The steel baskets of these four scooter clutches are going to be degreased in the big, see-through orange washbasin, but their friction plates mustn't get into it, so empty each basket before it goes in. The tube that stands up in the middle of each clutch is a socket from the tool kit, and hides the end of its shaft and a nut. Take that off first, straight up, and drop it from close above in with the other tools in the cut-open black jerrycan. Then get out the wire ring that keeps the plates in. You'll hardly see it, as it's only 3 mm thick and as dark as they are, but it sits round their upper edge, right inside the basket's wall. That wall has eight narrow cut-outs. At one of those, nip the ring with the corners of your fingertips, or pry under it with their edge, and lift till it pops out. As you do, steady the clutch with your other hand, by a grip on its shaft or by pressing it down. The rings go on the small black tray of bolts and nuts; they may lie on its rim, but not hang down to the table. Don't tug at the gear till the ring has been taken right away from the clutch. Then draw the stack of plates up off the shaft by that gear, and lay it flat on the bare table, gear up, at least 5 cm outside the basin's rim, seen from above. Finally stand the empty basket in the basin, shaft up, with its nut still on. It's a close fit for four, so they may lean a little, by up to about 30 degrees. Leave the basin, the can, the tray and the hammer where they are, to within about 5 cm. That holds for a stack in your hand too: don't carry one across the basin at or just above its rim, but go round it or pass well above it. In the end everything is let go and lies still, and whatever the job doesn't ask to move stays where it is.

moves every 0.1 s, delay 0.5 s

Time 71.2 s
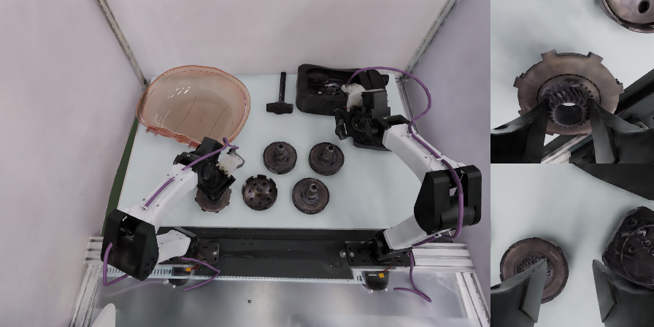C563 R573711389474572565591497541054 L464728341522596518570497428044

R455489491496486497500 L505505504501501496490
R455489491496486497500 L505504503500501496490
R455489490495486497500 L505504503500501496490
R456490489495486497500 L505504503500500497490
R457492489495487497500 L505504503501500497490
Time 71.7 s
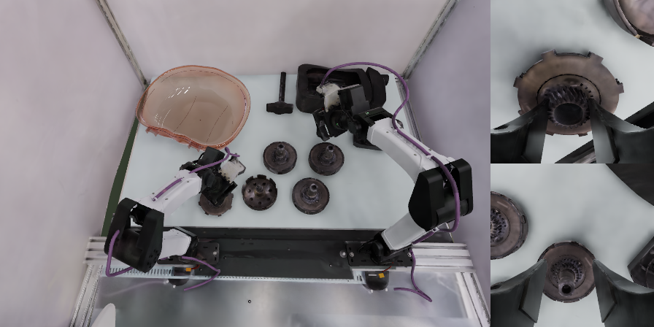C563 R555708386465575556583497556054 L464739342524595520569498428044

R457494488495487498500 L505504503501500497490
R459501488496489498500 L505504503501500497514
R460507488496491499500 L505504503501500497514
R466512489497494499500 L505497503501500497514
R470514492498497500500 L504491498498500498500
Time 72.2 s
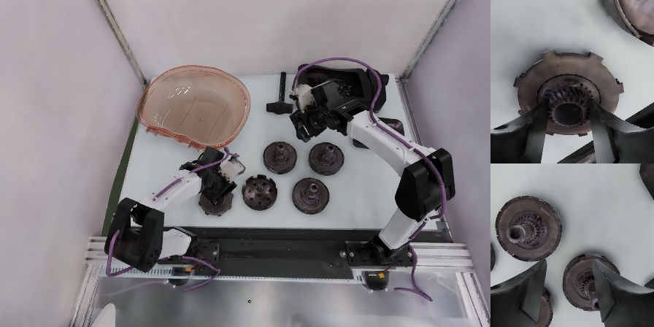C563 R538706383458578546572498569054 L464739342524595520569498428044

R479508497 L499478490495500500500
R484501501 L497464489494500501500
R489498502 L497460488494500501500
R493497502 L497457485494500501500
R494498501 L496459479492500502500
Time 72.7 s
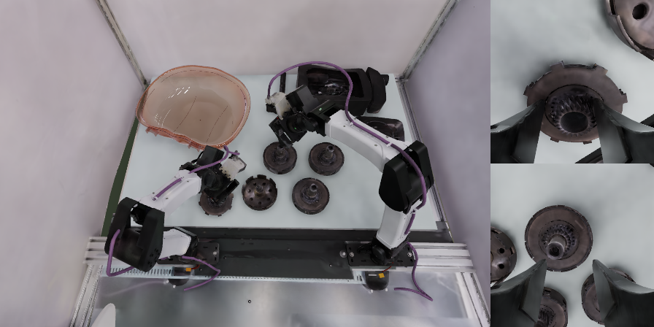C563 R524710378456582536562499578054 L466738346527593525569500427057

R495499500 L496461477491500502500
R496499500 L506464478493500500494
R496499500 L514470479495499498494
R496498499 L526482480497499495488
R496498499 L533489484500499492492
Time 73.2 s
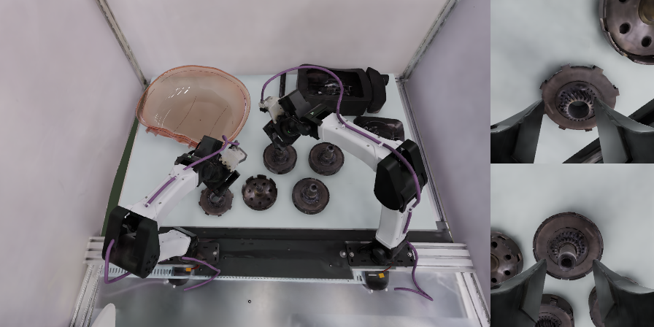C563 R519712378454581536562500579054 L468726349530591528568501427057

R497497500 L538493489503498490489
R499496501 L541495495506497489494
R500496502 L541498498506496489495
R500496502 L538499501507495490500
R500496502 L525499502505494493500
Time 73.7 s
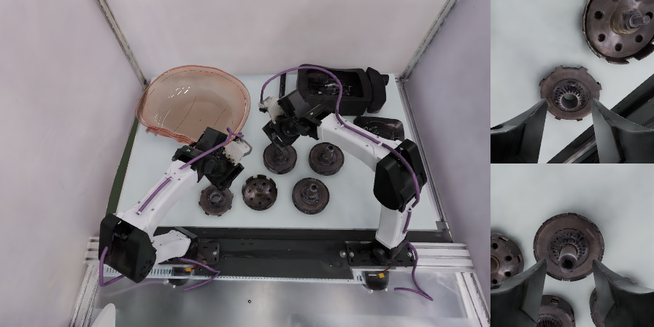C563 R519713378455581536562500578054 L475715348534589529567499425048

R500498501 L521502503505494494500
L517504503504494496500
L516506502503495497500
R502501499 L512506501502495498500
L508508502501495499500
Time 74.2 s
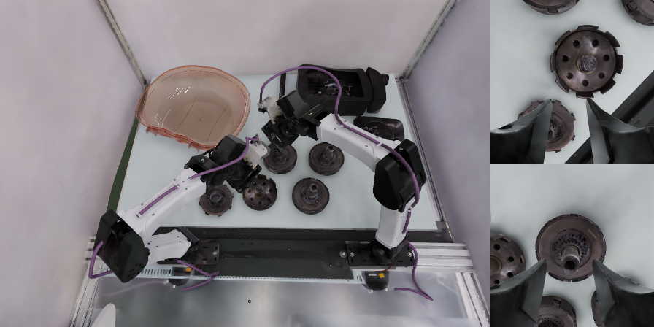C563 R518712378454581536562500578054 L493712348549579536564496423039

L504510501501495500500
L503512500500496501500
L502513499500497502500
L501512499500497502500
L498513499500497502500
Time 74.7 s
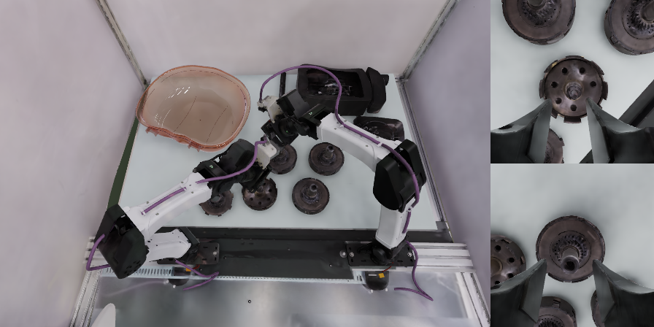C563 R518712378454581537562500578054 L503711349555572542564495424039

L496514499499497503500
L494513499499497503500
L494511498499497504500
L493509497498497504500
L493508497498497504500
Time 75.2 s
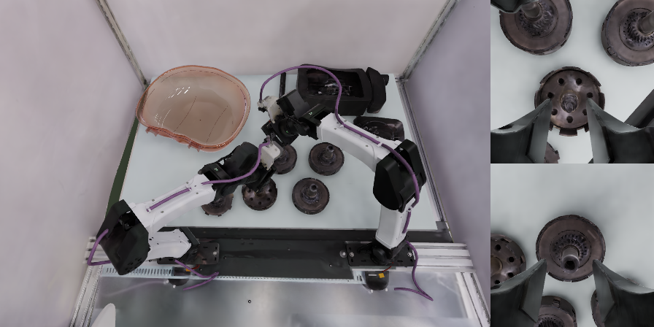C563 R518712378454581537562500578054 L507713350557569545565495424039

L492508497498497504500
L492509497498497504500
L492508496498497504500
L493508496498498504500
L495505497498499503500
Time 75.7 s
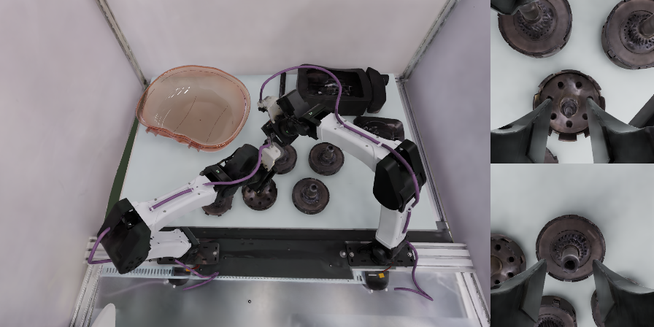C563 R518712378454581537562500578054 L507714351558567546565495424039

L496504497498500502500
L497503498
L498502499
hold
hold
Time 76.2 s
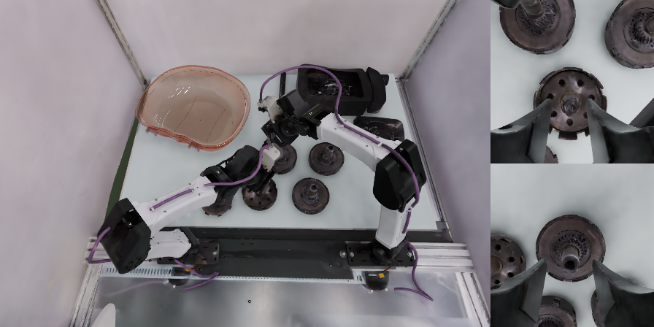C563 R518712378454581537562500578054 L506715351556569547567496426039

hold
hold
R500505500 L501504500
R500509500 L501509500
R500516500 L501516500
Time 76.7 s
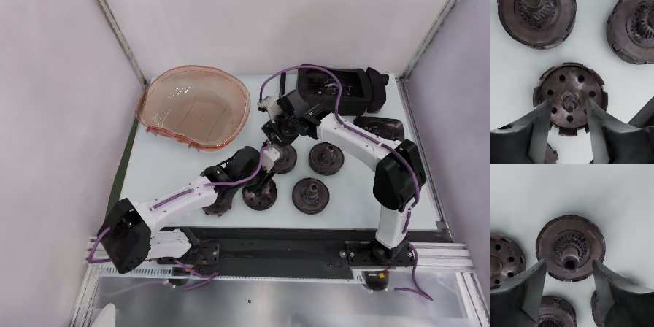C563 R518712378454581537562500578054 L505716350554570546567497426039

R499522500 L503518501
R498524501 L505514503502500498500
R497523503 L507509505503500497500
R496519505 L508502507504500496500
R496516506 L508498507504500495500
R496512506 L507495507504500496494
R497510505 L507494506504500496494
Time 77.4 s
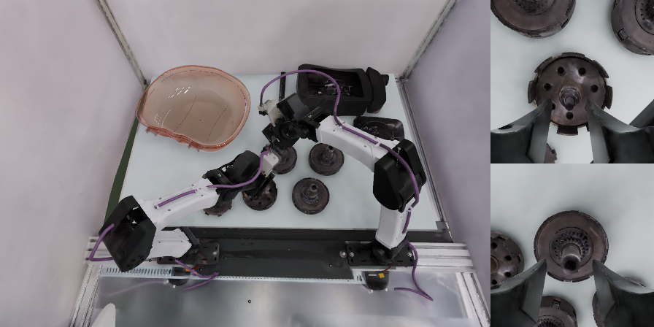C563 R519716376455582535562500578054 L503723348552574544567497426039

R497508504501500501490 L506494506503500497490
R497507503501500501490 L505494505503500497494
R498507502500500500492 L505494505503500497500
R498507502 L505495504502500498500
R499507502 L503496503
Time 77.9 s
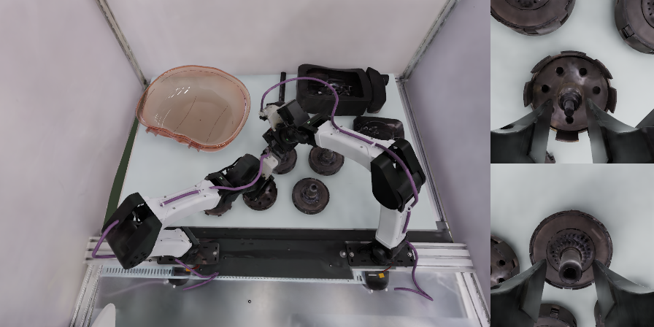C563 R519721377455582536562500578054 L503727348552573544567497426036

R499506502 L502498502
R499503501501500500489 L501498501501500499471
R499500500501499500489 L501498501501500499471
R500500500501500500492 L500498501501500500482
L500498501501500500483
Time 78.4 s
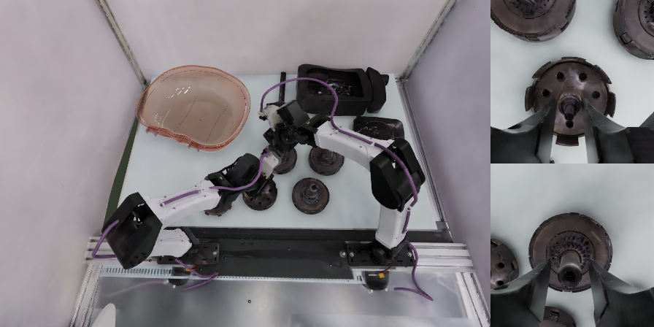C563 R519722377454581536562500578045 L505726349554571545567497426029

L500498501501500500483
L500498501
R500498500500500500466 L500498501
R500498500500500500466
R500498499500500500475
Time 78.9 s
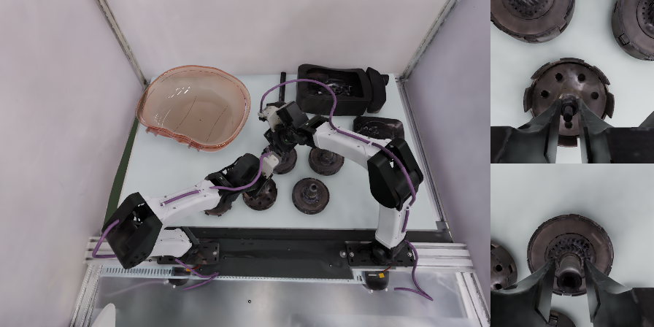C563 R518724377454581537562500578034 L505726349554571545567496426018

R499498499500499501475
R499498499500499501475
L501494502
L502490503
R500492500 L504477505
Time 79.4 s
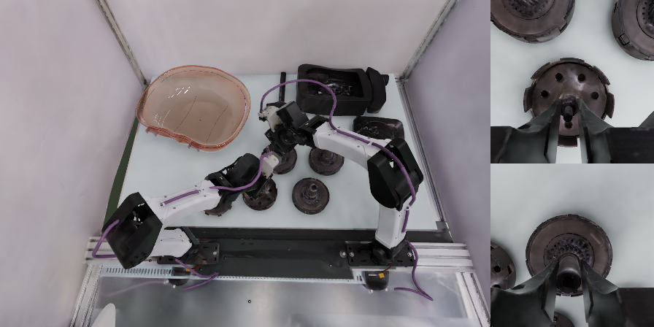C563 R519724378455581537563499578025 L505726349554571545567496426018

R500485500 L507465507
R500467500 L508446508
R500450499 L513427512504500495490
R500452499 L519429516507500491490
R500456499 L521422517510501488490
R501463497 L520421515510501487490
R501471498 L516432512509501489490
R499467500 L515426511510501488490
R499471501 L515436511510501488490
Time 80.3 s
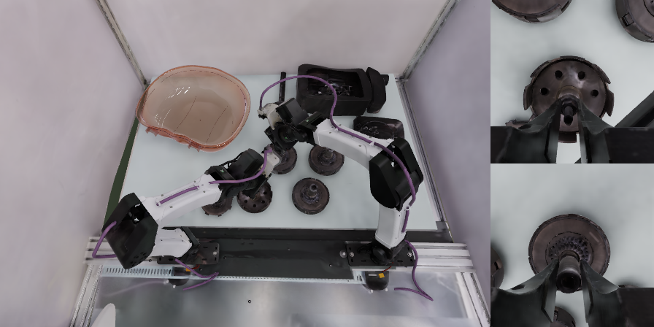C563 R518719378455582536563500578025 L501722346546580539568497427017

R499474501 L514432510510501488490
R498477502502500502490 L514429511510501487490
R498480501502500502490 L515427511511501487490
R497479502503500503490 L515429511511501486490
R497481503503500503490 L515435511511501487490
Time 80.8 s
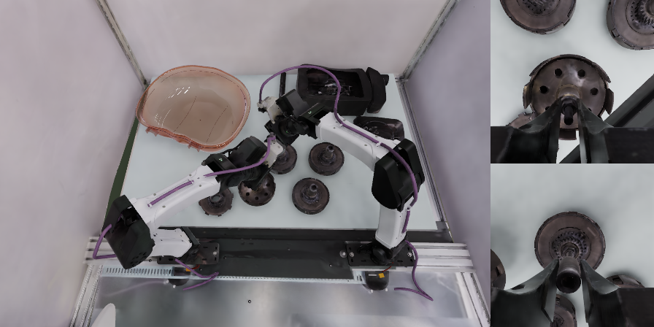C563 R519712377456583535563500578025 L503710348545580539568497427017

R497483503503500503490 L514443510510501488490
R498485502503500502490 L513447509510501488490
R499489501 L513450510510501488490
R500495500 L514450511510501488490
L515449512510501487490
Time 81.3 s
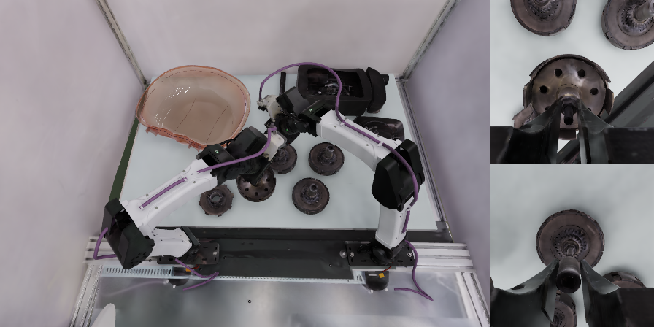C563 R519710377456583535563500578025 L503699348546580539568497427017

R500502500 L516448512511501487490
R500503500 L517451513511501487490
R500502500 L517455512510501487490
R500502500 L516459513510501488490
R500503500 L516461512510501488490
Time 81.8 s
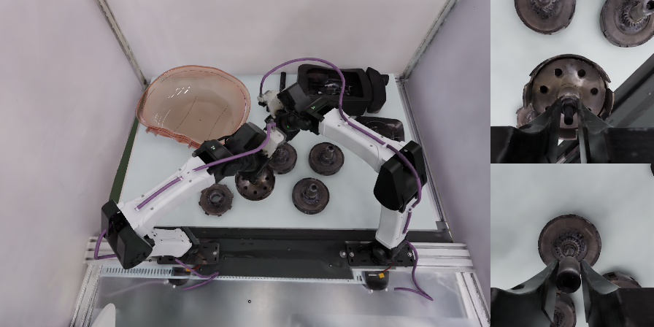C563 R518706378455581537563499578025 L502694347545581539568497427017

R500502500 L517461512510501488490
R500502500 L517460513511501487490
R500502500 L517461513510501487490
R500502500 L515467512509501489490
R500502500 L512475508507501491490
